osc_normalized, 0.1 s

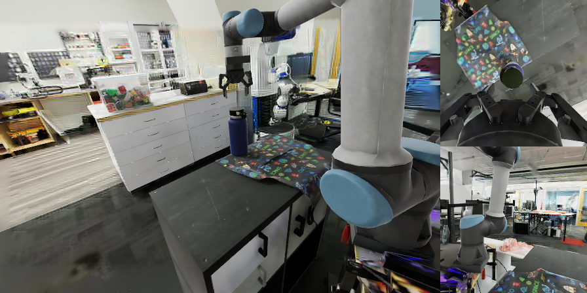R 532 -259 293, 0 1 -100, 80 60 0, 85. Camera 185 485 448, 47 -77 -44, -87 -48 -9

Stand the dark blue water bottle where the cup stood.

[0.004, 0.002, -0.082, 0.000, 0.000, 0.000, -1.00]
